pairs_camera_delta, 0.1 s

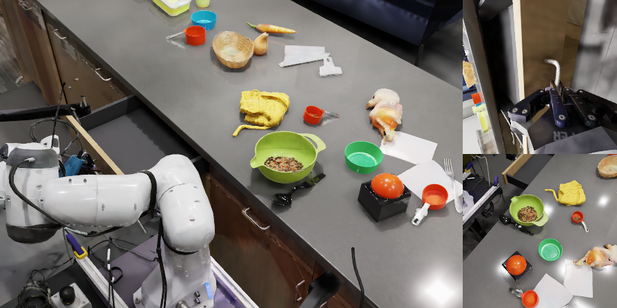R -464 58 1763, 57 16 80, -51 84 20, 9. Camera 1138, 0 -74 -68

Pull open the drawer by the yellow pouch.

position x=-23 y=+11 z=-14 rotation rx=-1.9 ry=+0.1 rz=+2.2 grip=-9
